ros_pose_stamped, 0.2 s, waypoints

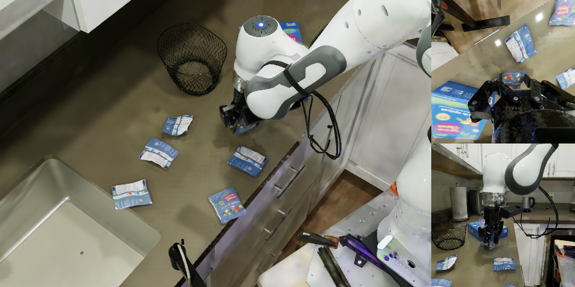R 429 170 48, 4 3 -100, 15 99 3, 61. Camera -263 732 1202, 48 -33 -81, -56 -83 0
pose: {position: {x: 0.4286, y: 0.1699, z: 0.0479}, orientation: {x: 0.076, y: 0.997, z: 0.014, w: 0.021}}
gripper: {position: 0.0607}

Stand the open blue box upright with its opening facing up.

pose: {position: {x: 0.4457, y: 0.1980, z: 0.0373}, orientation: {x: 0.227, y: 0.974, z: -0.002, w: 0.001}}
gripper: {position: 0.0268}
